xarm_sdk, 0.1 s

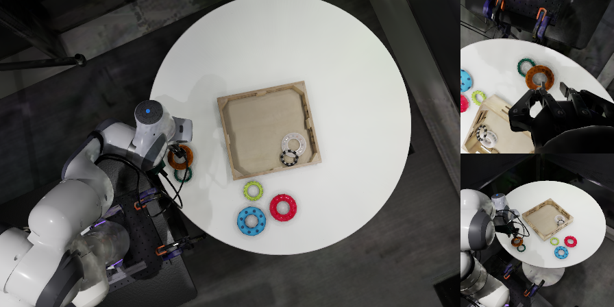R 346 209 56, -5 -17 -98, -36 92 -14, 43. Camera 475 32 1387, 3 6 -100, 91 -40 0
arm.set_servo_cartesian([345.5, 209.3, 56.4, -172.0, -6.3, -159.8])
arm.set_gripper_position(412)

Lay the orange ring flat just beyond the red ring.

arm.set_servo_cartesian([344.4, 208.4, 55.1, -172.0, -6.3, -159.7])
arm.set_gripper_position(414)
